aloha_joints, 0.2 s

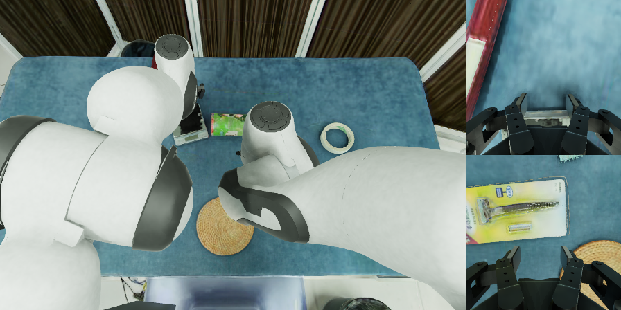R joints 11 13 14 -141 -7 153 70, 434 -40 72, -1 0 -100, -100 -10 1, 52. L joints -25 44 20 -105 -15 156 -63, 683 202 19, 19 9 -98, 35 -94 -2, 52. Camera 183 3 829, 38 3 -92, 10 -99 1
[-0.436, 0.760, 0.348, -1.826, -0.271, 2.719, -1.096, 0.61, 0.193, 0.226, 0.243, -2.453, -0.122, 2.665, 1.223, 0.61]

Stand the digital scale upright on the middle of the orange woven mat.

[-0.387, 0.667, 0.262, -1.956, -0.259, 2.787, -0.903, 0.61, 0.193, 0.226, 0.243, -2.453, -0.122, 2.665, 1.223, 0.61]
